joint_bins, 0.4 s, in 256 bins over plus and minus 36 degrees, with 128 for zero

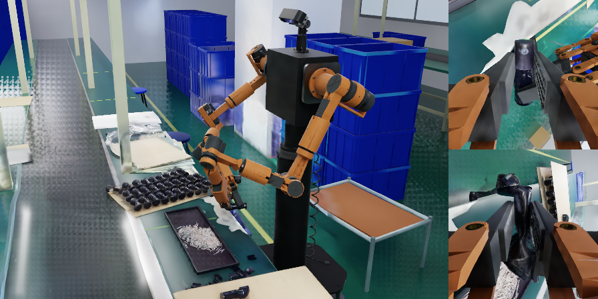R joints 147 -91 -163 -65 99 44 -129, 349 212 115, -8 87 -49, 23 49 84, 16. L joints -119 -86 107 -88 -59 121 -17, 399 216 128, -41 -52 -75, -25 -73 63, 18. Camera 940 1679 915, -32 -88 -34, -94 34 0

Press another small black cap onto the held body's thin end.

128 128 128 128 128 128 128 0 129 128 128 125 129 128 127 119
